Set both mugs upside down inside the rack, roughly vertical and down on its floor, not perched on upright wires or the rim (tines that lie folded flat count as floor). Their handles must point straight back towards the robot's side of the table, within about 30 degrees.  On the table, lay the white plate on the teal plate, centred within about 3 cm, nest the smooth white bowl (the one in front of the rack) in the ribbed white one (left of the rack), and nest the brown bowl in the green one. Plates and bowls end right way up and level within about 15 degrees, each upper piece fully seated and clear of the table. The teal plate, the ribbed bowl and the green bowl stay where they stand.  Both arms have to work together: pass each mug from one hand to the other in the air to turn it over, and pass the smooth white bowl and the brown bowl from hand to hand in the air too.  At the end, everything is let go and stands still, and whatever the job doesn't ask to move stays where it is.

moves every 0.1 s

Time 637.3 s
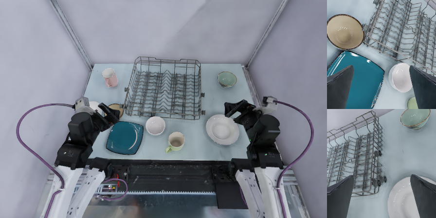C559 R573652344498517599589544494084 L433657336503541591585451519083

R496502498498500499460
R492504497496499499460
R483509493490498497471
R479511490486499496500
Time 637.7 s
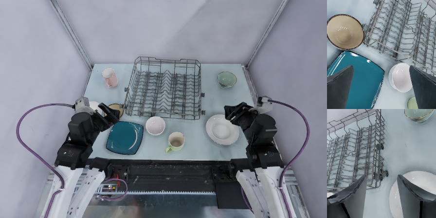C559 R568655343493523597591542496044 L433657336503541591585451519083

R474512486482499494500
R475516483480502493500
R487515486483506494500
R490517485482507493500
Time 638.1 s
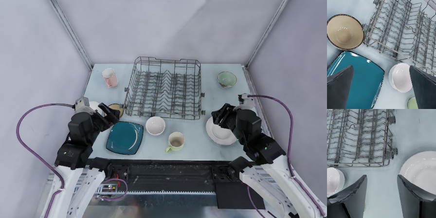C559 R555659338486542590594535499044 L433657336503541591585451519083

R490516484482508493500
R491510487485507495500
R484512485484505495500
R485515483482505494500
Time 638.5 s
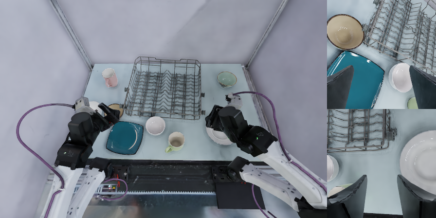C559 R548665334489559580596527493044 L433657336503541591585451519083

R488510486486505495500
R483509483485503495500
R482513482483503494500
R488506486488504495500
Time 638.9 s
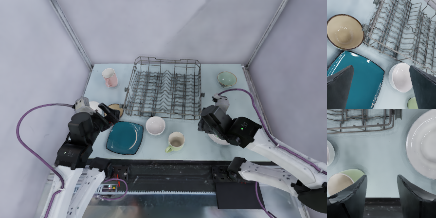C559 R540669329492573568598518492044 L433657336503541591585451519083

R484507484486502495500
R483510481484502495500
R476510478481500495500
R472513475479499494500
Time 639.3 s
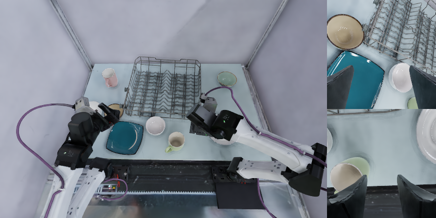C559 R532673325496583555599511491044 L433657336503541591585451519083

R484509480484500496500
R487507481485500496500
R489505481486500496500
R486504482487499496500
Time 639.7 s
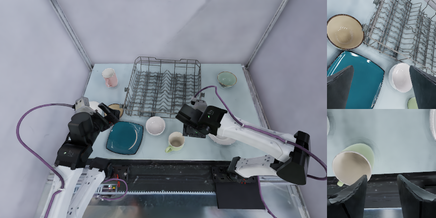C559 R525676320498591542600506492044 L433657336503541591585451519083

R491503485490500497500
R495502487491501497500
R497500488492501497500
R495500489492500497500
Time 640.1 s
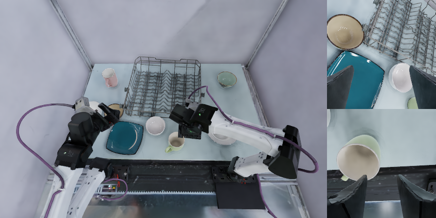C559 R521677318499594535600504493044 L433657336503541591585451519083

R496501488493500496500
R498500489493500497500
R501498491495501497500
R501498492495501497500
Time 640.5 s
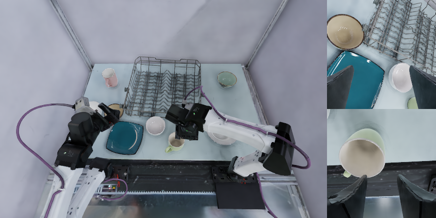C559 R518679316500595530600502494044 L433657336503541591585451519083

R500499492495501497500
R500499492495501497500
R502499492496501497500
R504498493498501497500
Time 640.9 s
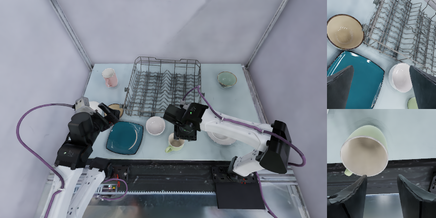C559 R517679315500596526600501494044 L433657336503541591585451519083

R505497495498501497500
R506496496499501497500
R506496496499501497500
R506496496
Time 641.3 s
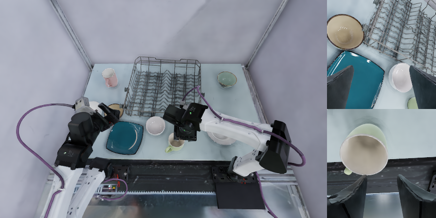C559 R517679314501597526600500494044 L433657336503541591585451519083

R505497497
R504498498
R503500499
hold
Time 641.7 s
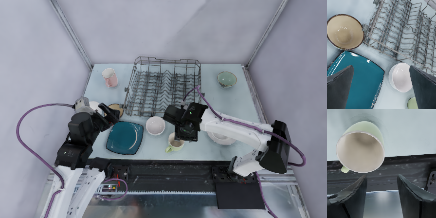C559 R518678314503597525600499494044 L433657336503541591585451519083

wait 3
R501505503
R501510504
R501519506
R502527507
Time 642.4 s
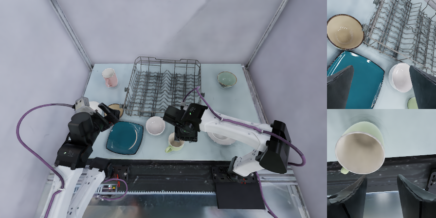C559 R518680313503597525600498493044 L433657336503541591585451519083

R502527508
R500524509
R499520510
R500518509
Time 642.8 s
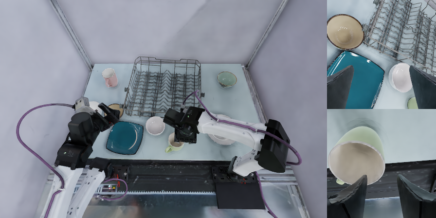C559 R518686314504597525600498493044 L433657336503541591585451519083

R501517508
R502516508
R502513507
R502513507
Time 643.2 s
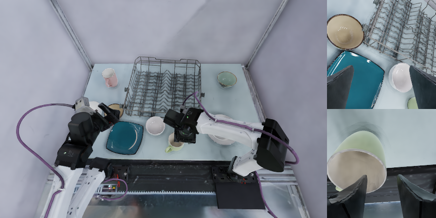C559 R518689315503597525600499492044 L433657336503541591585451519083

R503513506
R503513506
R504511505
R503508504
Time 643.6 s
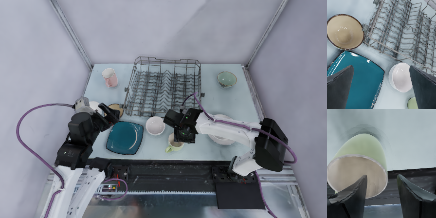C559 R518691316503597525600499492044 L433657336503541591585451519083

R504507503
R504507503
R505507503
R504505502
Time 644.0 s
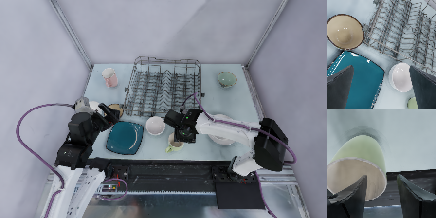C559 R518692317503597525600499493044 L433657336503541591585451519083

R502503502
hold
hold
hold
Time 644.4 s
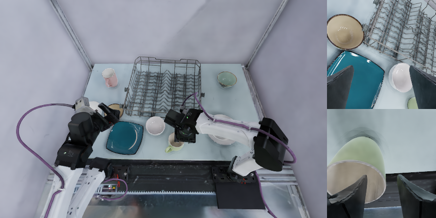C559 R519693317503597525600499494044 L433657336503541591585451519083

hold
hold
R501500500500501500460 L503499500500501498460
R501500500500501500460 L507499501499503496460
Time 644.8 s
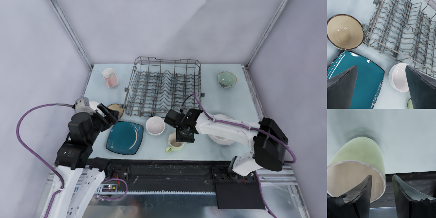C559 R519693317503597525600499494017 L433657336503541591585451519058

R500500500500500500471 L515498502498506492471
L523497502497509487500
L531493503497512482500
L537488503498514478500
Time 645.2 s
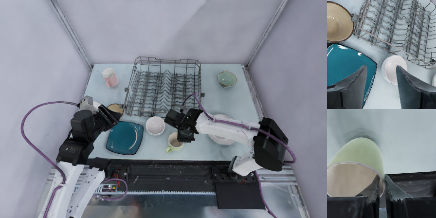C559 R519693317503597526600499494005 L439659336515546588581443516043

R500495499 L541483504499515475500
R500492499 L543479504500516473500
R500480502501499503496 L544477504500516472500
R500469504503499505496 L544477503500517472500
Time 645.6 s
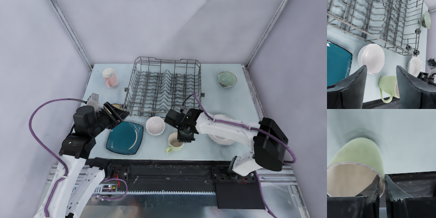C559 R519693317503597525600498494005 L451657337537544582568427509043

R500456510506497510496 L543478503500517473500
R497444515509495515496 L542480501499517473500
R494448515510496516496 L532482500501513479500
R490447518512494520496 L531480499501513480500
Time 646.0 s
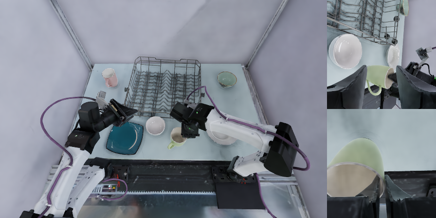C559 R521683320497595531600505496005 L460656339555538574551414506043

R490450520513492522496 L532478499501513480500
R489449525515491526496 L533477499501514479500
R486446529517490530496 L532479499501514479500
R482448529518488531496 L528480499501513480500
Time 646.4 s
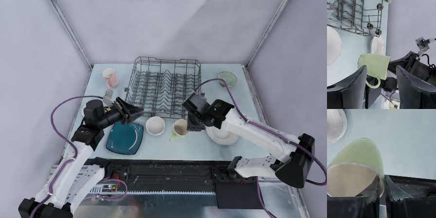C559 R523673327480589540598522501005 L469654339569530566536407505043

R479450529519487531496 L525478498502512481500
R476452530520486531496 L524476498503511482500
R475451531521486533496 L523477497503511483500
R473448533523486534496 L522478496502511483500
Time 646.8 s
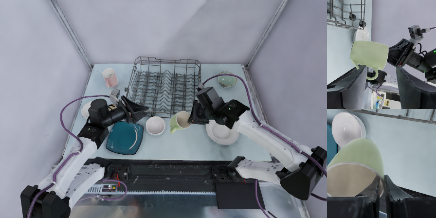C559 R524668334461579547591540509005 L476652339578520559522402504043

R471446534525485535496 L521479497502511484500
R469444534526484536496 L521479497502510484500
R469442534528484536496 L520479496502510484500
R469440534529484537496 L520478496502510483500
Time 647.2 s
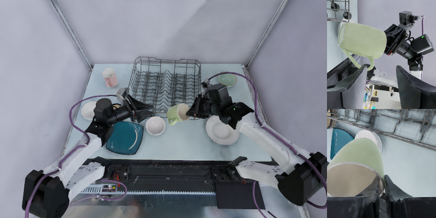C559 R522666343443563552580558518005 L482650339585511551509401506043

R469437534531483537496 L518478496502510483500
R470437532531483535496 L517478496503510484500
R471438528530484532496 L515478495503509485500
R474441522527485529496 L512478494504508487500
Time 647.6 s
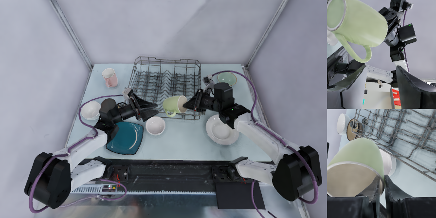C559 R518663353427541555564570532005 L487648340590501545497400509043

R478443513523487524496 L507481494505506490500
R481444510522489522496 L505483494504505492500
R483447507520490520496 L504486495504504493500
R485451507519490519496 L505488495503504493500
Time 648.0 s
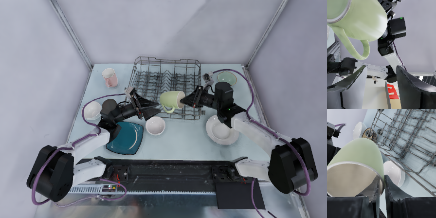C559 R515659357421526555553574541005 L489645340591494541490401508043

R487455507517491518496 L505491496502504494500
R489456505517492516496 L504492496502504495500
R490456503517492515496 L504491496502504495500
R490456503517492515496 L504491496502504495500
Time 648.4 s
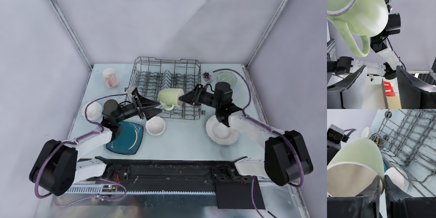C559 R513658360418518554546576545005 L491644340592491539487401509043

R492457501516493513496 L503491496502503496500
R493460499514494511496 L502492496503502497500
R494461496513494510496 L501492496503501497500
R494462495512494509496 L500493496503501498500
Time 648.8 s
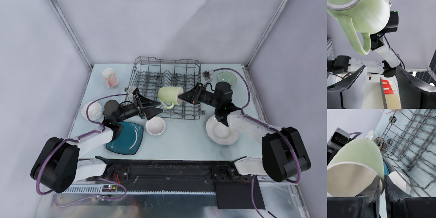C559 R513656361417513554543576548005 L491644339592489538485402509043

R495464495512494508496 L500494497502501498500
R495466495511495508496 L500496498
R496468496511495507496 L500496498
R497471498510497506496 L500498498
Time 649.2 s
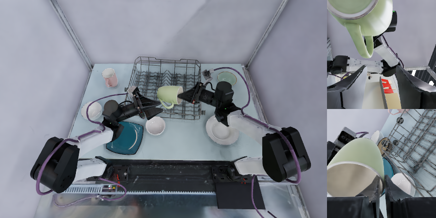C559 R512653360414508551538577552005 L491642339592487537483402508043

R498476499509498504496
R499481501507500503496
R500485502506501502496
R501488502504501501496
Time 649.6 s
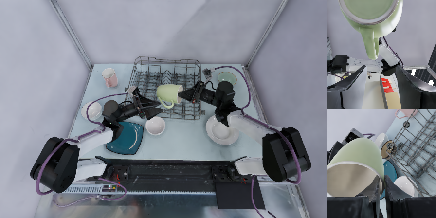C559 R511649360413503549535575556005 L491642339592487537483402507043

R501491502503501500496
R501495502
R500499502
R501504502
